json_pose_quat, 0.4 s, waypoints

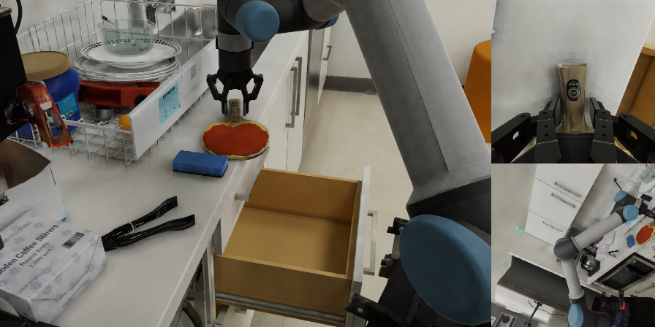R 676 -364 25, 0 0 -100, -85 -52 0, 36. Camera 111 563 556, 42 -73 -54, -87 -50 0
{"arm": {"position": [0.676, -0.364, 0.025], "rotation": [0.001, -0.871, 0.491, -0.001], "gripper": 0.036}}

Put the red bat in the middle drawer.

{"arm": {"position": [0.670, -0.366, 0.043], "rotation": [0.001, -0.871, 0.492, -0.002], "gripper": 0.000}}
